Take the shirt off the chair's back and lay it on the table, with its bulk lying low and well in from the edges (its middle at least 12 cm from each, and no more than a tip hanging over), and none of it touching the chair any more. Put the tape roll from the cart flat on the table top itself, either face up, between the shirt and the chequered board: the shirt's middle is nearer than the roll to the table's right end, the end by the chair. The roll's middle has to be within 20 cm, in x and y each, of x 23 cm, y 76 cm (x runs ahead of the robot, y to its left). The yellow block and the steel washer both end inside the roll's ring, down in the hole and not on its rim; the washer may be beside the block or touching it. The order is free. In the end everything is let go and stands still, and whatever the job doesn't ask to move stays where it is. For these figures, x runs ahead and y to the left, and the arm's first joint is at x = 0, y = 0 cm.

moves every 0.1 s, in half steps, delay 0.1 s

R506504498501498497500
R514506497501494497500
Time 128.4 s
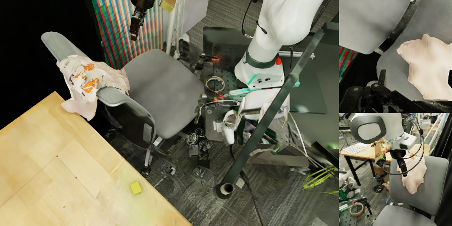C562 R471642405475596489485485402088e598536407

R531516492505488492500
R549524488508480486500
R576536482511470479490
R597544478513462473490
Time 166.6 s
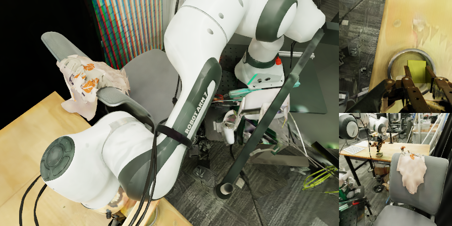C562 R485663258529594482448499415025e542579360

R513548495
R508552493
R504548494
R502542495
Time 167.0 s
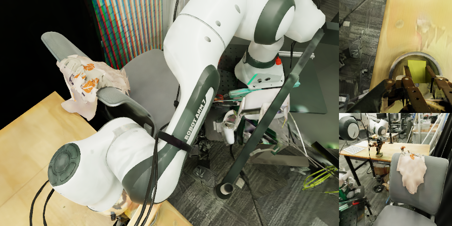C562 R487670258530594482448501415025e541581359

R500532496
R500524496
R500516496498500505514
R500510496498500505505
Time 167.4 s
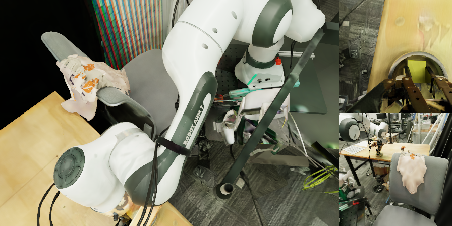C562 R487673258530594482448501415025e541582359

R500508496498500505506
R501506497
R501506497
R502506499
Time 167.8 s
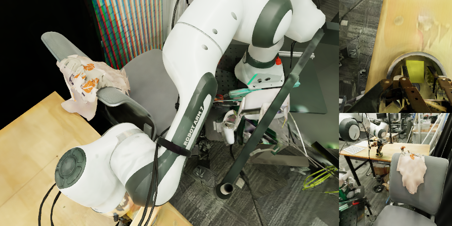C562 R486674257529594482448499414031e541582359

hold
R500498506
R500494506
R498494507
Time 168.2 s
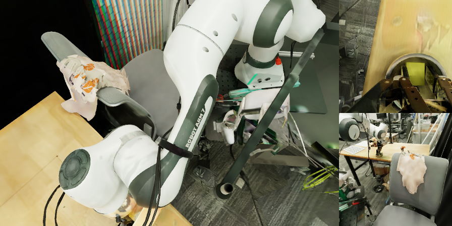C562 R487675256528594481448498415031e541582359

R498494507
R500498504
hold
hold
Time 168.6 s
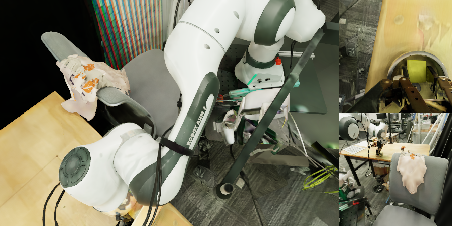C562 R487674258528594482448499415031e542581359

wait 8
R499490498
R499482498
R499456498
R499434498
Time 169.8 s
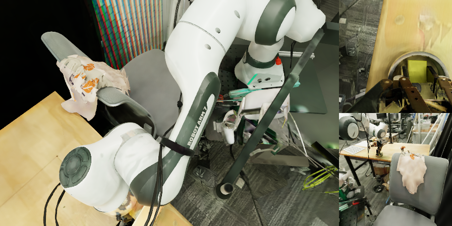C562 R487674257528594482448498414031e542580359

R486410520500492500500
R474394544501484502500
R453388578500470506511
R435386604502462510511
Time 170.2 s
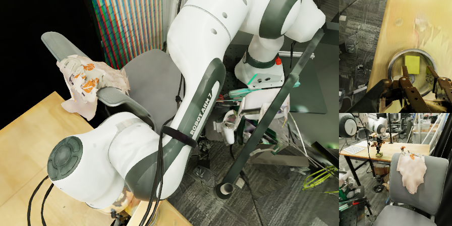C562 R484662259526595481452496412032e543576361

R424390621502456512516
R421392624503454514507
R423396624503452514513
R425400623502450516507
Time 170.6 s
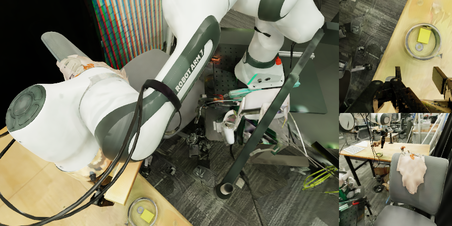C562 R473645275523596485472492404050e543570368

R426408625502450516513
R427414628502448516507
R429424634504448516511
R431430638504448516506
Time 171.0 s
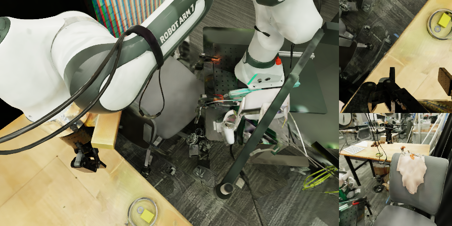C562 R460630295516598489501489401064e543564376

R432442642504448516506
R434450647503446518500
R439466654503446518500
R444476661503446518500
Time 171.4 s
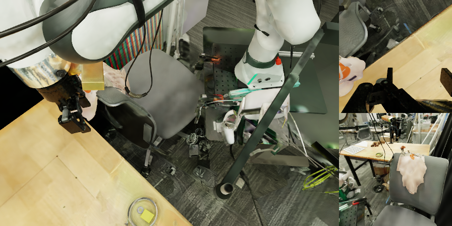C562 R449622313510599491525489404070e543561382

R445488664503444520500
R446498666503444520500
R452502660503446520500
R455504652503448520500
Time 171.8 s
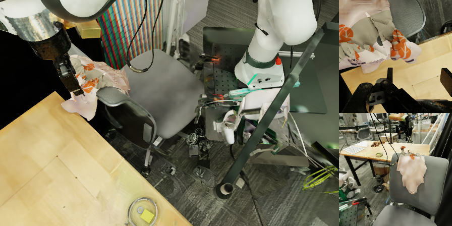C562 R439620337503600492551491414070e546555391

R465504627505456518500
R473502604503462514500
R485500572504472509500
R490500547503478507500
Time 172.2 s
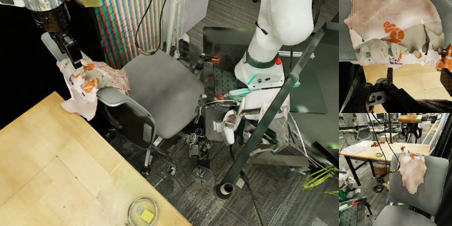C562 R432620358497600492569496428070e549551398

R496500523502486506500
R500500511501492504500
R501498504
R501498504
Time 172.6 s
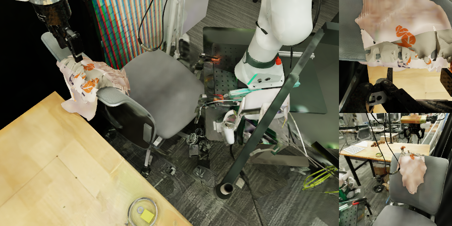C562 R431620360496600492573497432070e550551399

R500498504
R499498503
R500498504
hold
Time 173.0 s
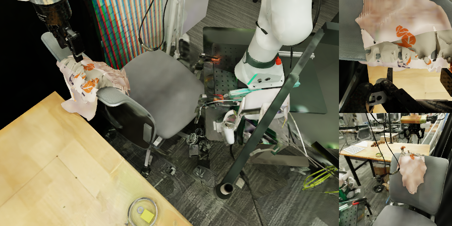C562 R431620360496600492573498432070e550550399

hold
hold
hold
hold
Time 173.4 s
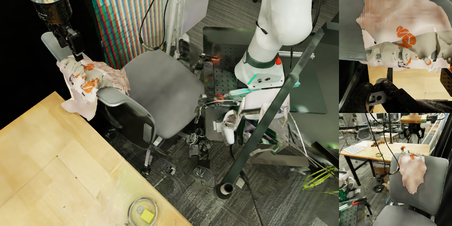C562 R431620361495600492574498432070e550550400

hold
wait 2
R497508499
R495518498
R490542495
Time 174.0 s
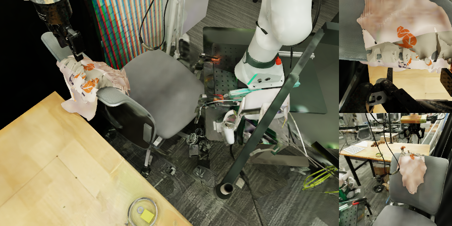C562 R431620361495600493574499433070e550550400

R485562493
R481578490
R479588491
R481582490
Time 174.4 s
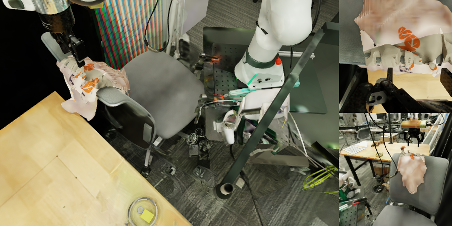C562 R430628360495600493574499433070e549551400

R486574492
R489554494
R492538495
R493526494
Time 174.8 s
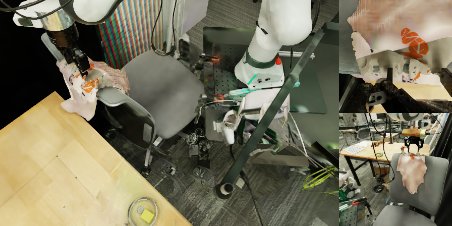C562 R429637360495600492574499433070e547552400

R495528498
R495526498500502500460
R496526500502502499460
R498524501501502497460
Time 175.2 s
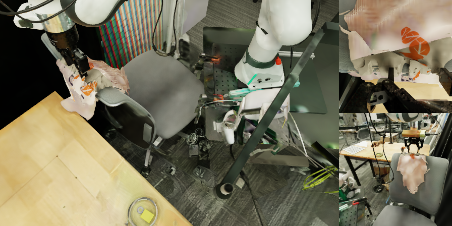C562 R429638359494599492574499433062e547553400

R496526506501504497460
R493520505501504497460
R494520507501504497463
R494522507501504497473
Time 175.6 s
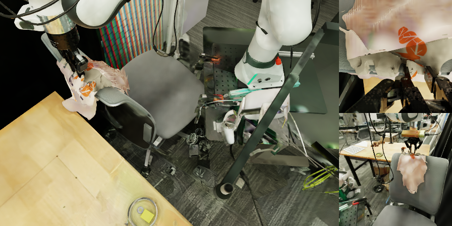C562 R429638359494599492575499433023e547552400

R497522503501504497483
R498520501501502497487
R498520501501502497487
R498520501501502497487
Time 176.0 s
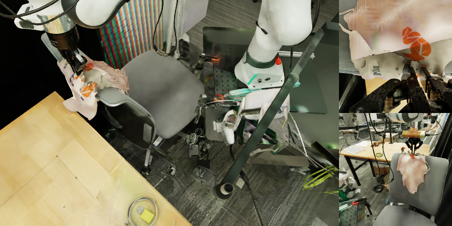C562 R429639359494599492574499433013e547552400

R498518501
R498518501
R498518501
R498518501
R498518501
R498518501
R498518501
R498518501
R498518501
R498518501
R497510499
R497502499500502500490
R495476498500504504490
R492452497499504509490
R487410494498504516490
R484370491495506521490
R482334487494506528490
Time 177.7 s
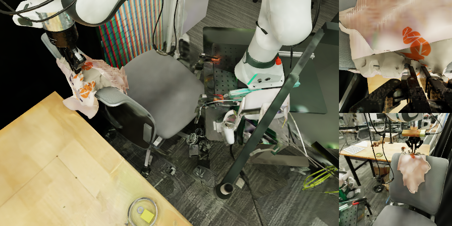C562 R428635360491599492574501432013e548552400

R486314486494504528490
R487310483492504531490
R487314483492502529490
R483334477494500528490
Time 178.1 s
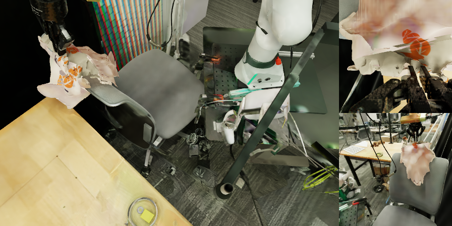C562 R424613359477597490572510431013e555547400

R477352473494496528490
R464380462497488527490
R455400455500482528490
R441430447504472528490
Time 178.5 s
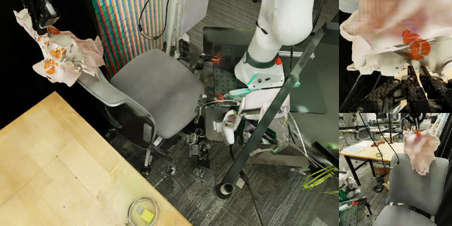C562 R421594356464593488571518432013e559545400

R430452439509466529490
R413488428513458527490
R398514419515452528490
R389534412517446528490
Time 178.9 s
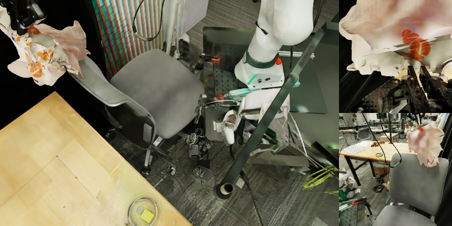C562 R413590349454588486577531445013e555547398

R384546409519444527490
R398552406520446524490
R412554405519450521490
R441558402519454516490
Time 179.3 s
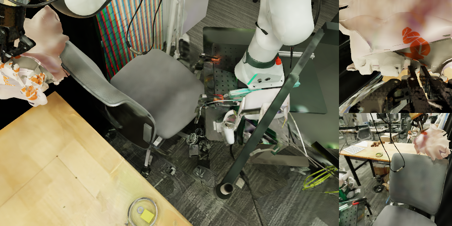C562 R399604336449584482585546473013e543557394

R462560401518458513490
R487562400517462506490
R505566400519466504490
R513566401518468502490
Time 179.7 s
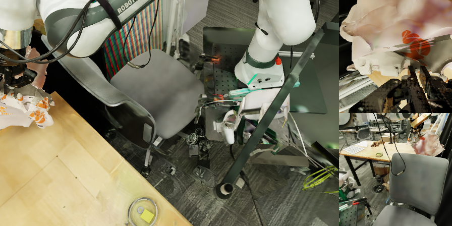C562 R397617325450585481587549492013e537564390

R518568401517470500490
R521566404517472500490
R521564409517474500490
R522556412515476501490
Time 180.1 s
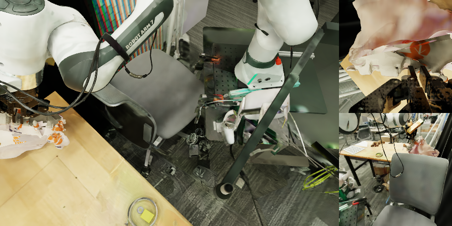C562 R402632311455587483588547509013e534569384

R524552416515478501490
R525544420513480501490
R526540422514482503490
R526536422514484503490
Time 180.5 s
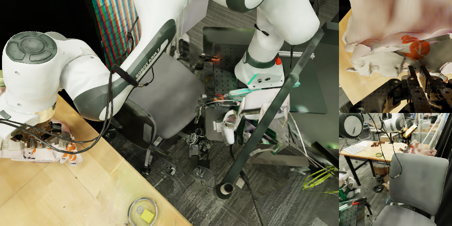C562 R409645297457589485586545523013e533575378

R528532421514484503490
R528530423512486504490
R531532424513488501490
R535544429515490499490
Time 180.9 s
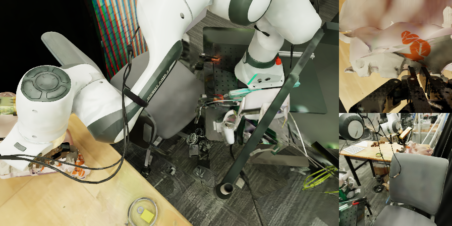C562 R414649287457589486583546532013e534578372

R536552433515490499490
R531548437513492499490
R525536437511494502490
R517516449509496501490
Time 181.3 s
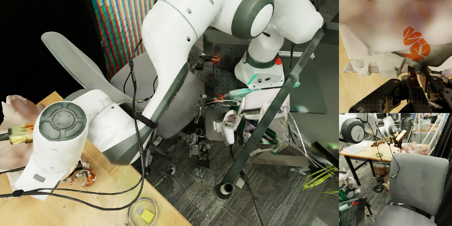C562 R421659276458590489580543541013e534584366

R513508455
R508502465
R503500473
R500498478
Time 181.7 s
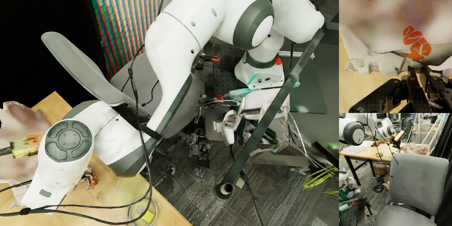C562 R423661273457590492580542544013e535587363

R501498480
R501498480
R503498480
R503496480
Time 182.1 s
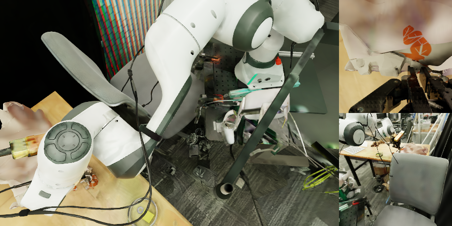C562 R423661273458590492580541543013e535588362

R502496482
R502496489
R500498496
hold
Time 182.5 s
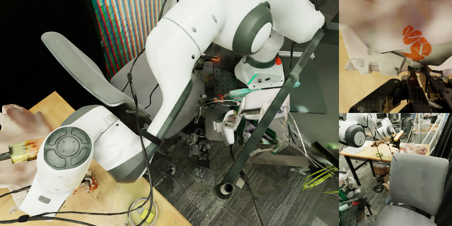C562 R423661270458590491580542543013e535590361

hold
hold
R501498504
R500498504
